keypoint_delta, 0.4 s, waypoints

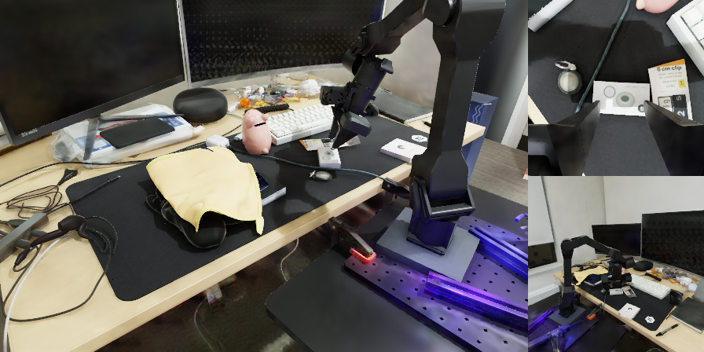R 168 368 767, -39 92 -1, 1 1 100, 50. Camera 427, -1 52 85, 100 1 0

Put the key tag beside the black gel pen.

R463511431522498476477497459
